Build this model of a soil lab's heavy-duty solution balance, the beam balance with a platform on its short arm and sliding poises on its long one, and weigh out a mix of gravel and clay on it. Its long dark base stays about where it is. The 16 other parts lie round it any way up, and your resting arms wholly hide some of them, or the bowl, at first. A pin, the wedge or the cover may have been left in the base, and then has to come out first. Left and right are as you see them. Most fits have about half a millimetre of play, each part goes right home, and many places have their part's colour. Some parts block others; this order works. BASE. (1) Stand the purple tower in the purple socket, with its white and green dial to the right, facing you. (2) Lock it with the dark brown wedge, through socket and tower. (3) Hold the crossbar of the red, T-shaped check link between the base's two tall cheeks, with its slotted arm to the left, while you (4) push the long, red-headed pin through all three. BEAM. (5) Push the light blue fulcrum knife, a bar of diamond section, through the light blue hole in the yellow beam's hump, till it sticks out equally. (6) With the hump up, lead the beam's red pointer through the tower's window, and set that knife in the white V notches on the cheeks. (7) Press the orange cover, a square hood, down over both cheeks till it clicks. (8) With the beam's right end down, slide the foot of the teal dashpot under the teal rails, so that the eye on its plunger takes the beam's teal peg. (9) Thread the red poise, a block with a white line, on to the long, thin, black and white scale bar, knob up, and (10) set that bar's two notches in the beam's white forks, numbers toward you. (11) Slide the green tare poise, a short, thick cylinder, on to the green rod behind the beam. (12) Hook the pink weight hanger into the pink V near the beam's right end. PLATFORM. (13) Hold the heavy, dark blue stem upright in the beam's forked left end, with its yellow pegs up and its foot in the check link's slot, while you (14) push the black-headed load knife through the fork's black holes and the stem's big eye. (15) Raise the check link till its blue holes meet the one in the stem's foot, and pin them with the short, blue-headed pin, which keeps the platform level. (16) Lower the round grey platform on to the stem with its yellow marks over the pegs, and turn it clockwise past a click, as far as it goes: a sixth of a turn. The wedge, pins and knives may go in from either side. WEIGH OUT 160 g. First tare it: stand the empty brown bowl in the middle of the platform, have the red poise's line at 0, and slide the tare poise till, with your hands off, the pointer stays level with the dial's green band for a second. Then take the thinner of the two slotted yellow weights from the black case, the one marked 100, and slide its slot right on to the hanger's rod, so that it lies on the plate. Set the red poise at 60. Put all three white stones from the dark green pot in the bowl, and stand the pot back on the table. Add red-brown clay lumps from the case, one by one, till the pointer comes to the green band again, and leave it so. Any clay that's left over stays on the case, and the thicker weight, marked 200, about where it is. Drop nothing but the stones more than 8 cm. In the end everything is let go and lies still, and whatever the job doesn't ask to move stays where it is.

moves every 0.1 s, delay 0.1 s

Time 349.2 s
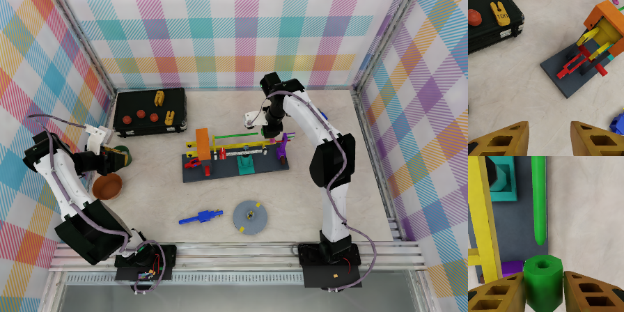C561 R528709392482598511486486598026 L414683353554563555582474450029

R495502498
R497502499
hold
hold
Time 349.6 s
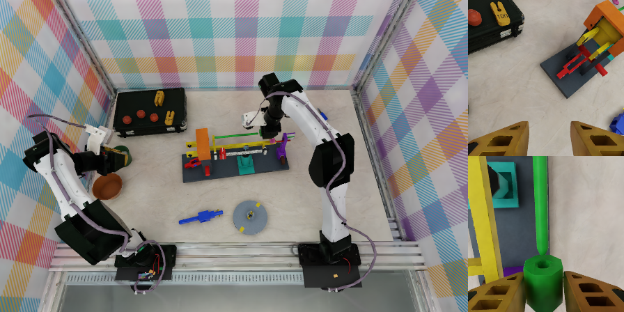C561 R526709391480597511486486598026 L414683353554563555582474450029

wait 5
R499500500
R498500500
R496501500500500501490
R495501499
R495500499
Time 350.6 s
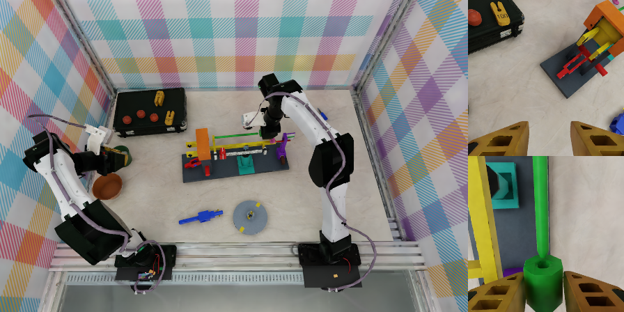C561 R526710391480597511487487598026 L414683353554563555582474450029

R496500499
R497499500
hold
hold
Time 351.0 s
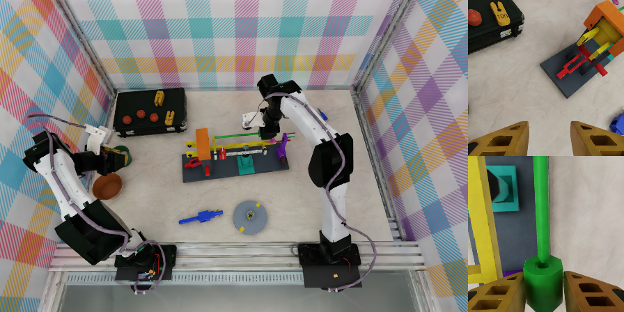C561 R525710391480597510487487598026 L414683353554563555582474450029

R498499500
R497499500
R496499500
R496499500
R496498500
R496497501
R496497501
